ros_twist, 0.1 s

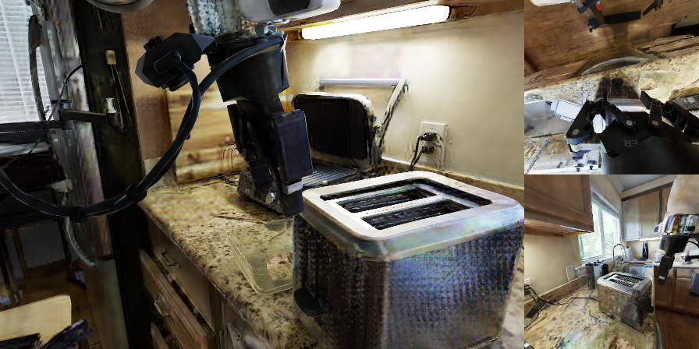R 382 -56 230, 18 -2 -98, 13 99 0, 75. Camera 206 -346 361, 46 84 -30, 87 -49 -3

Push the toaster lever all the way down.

twist: {linear: {x: 0.000, y: 0.000, z: 0.000}, angular: {x: 0.00, y: 0.00, z: 0.00}}
gripper: {position: 0.087}
